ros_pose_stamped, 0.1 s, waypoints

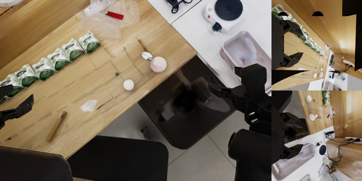R 408 -401 119, 63 27 -73, 44 -90 4, 82. L 275 291 109, 75 -23 -63, -30 -95 -1, 83. Camera 173 -184 855, 20 9 -98, 12 -99 -7
right_pose: {position: {x: 0.4085, y: -0.4011, z: 0.1195}, orientation: {x: -0.904, y: -0.215, z: -0.365, w: 0.065}}
right_gripper: {position: 0.0815}
left_pose: {position: {x: 0.2754, y: 0.2908, z: 0.1095}, orientation: {x: 0.891, y: -0.141, z: 0.428, w: 0.062}}
left_gripper: {position: 0.0832}

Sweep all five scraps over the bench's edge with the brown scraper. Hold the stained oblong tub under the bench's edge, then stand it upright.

right_pose: {position: {x: 0.4266, y: -0.4381, z: 0.1122}, orientation: {x: -0.909, y: -0.268, z: -0.314, w: 0.060}}
right_gripper: {position: 0.0587}
left_pose: {position: {x: 0.2254, y: 0.2649, z: 0.0972}, orientation: {x: 0.897, y: -0.145, z: 0.413, w: 0.069}}
left_gripper: {position: 0.0652}
